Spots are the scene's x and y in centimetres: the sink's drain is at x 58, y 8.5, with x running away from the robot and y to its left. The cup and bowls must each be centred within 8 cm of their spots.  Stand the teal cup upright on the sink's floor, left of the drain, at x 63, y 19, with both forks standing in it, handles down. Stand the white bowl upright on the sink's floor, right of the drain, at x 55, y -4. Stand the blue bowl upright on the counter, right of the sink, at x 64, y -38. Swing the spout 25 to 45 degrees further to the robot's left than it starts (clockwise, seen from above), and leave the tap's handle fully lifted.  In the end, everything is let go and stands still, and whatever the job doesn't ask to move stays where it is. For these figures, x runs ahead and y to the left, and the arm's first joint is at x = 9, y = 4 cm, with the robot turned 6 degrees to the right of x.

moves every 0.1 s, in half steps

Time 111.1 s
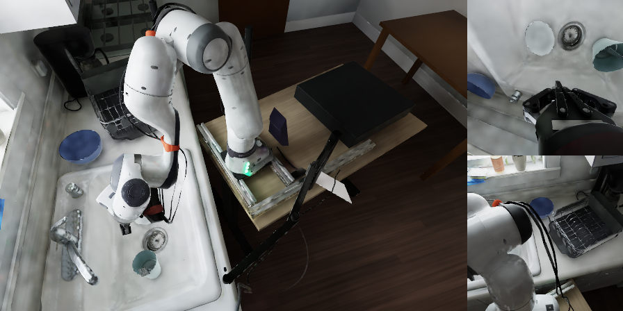C555 R397715332453588509530525408000e475580395

R471412473478498499500
R464414472478498499500
R456416473478498499500
R448418470476498501500
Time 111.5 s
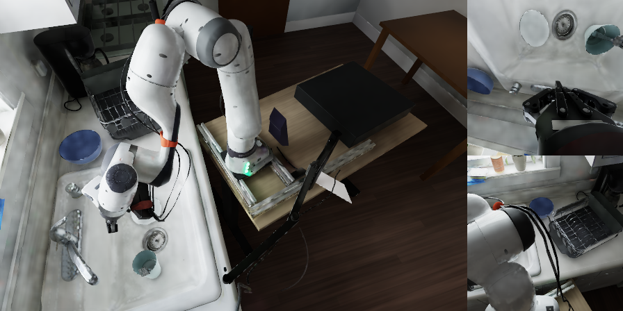C555 R392703328453588500529515405000e481577397

R440420471476498501500
R436424471476498501500
R432430474478496501500
R433436476478496501500
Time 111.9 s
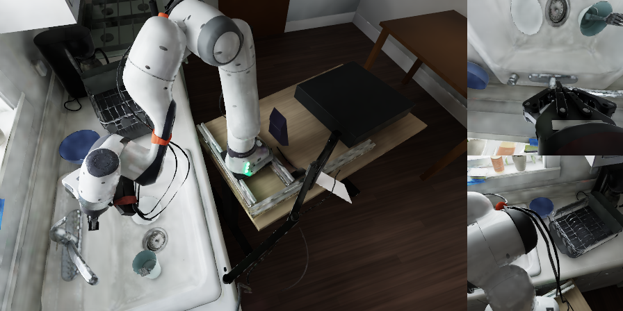C555 R383693324453588491528505404000e482577399

R452454484484496502500
R470474487490496501500
R487488490494496499500
R495496491494496499500
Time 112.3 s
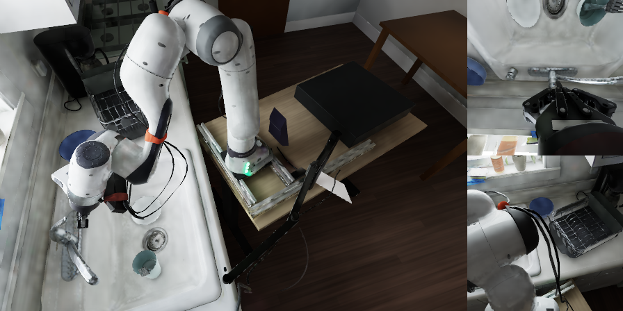C555 R379689323452587487528502404000e482577399

R495496491496496498500
R493496493
R493498495
R494498497
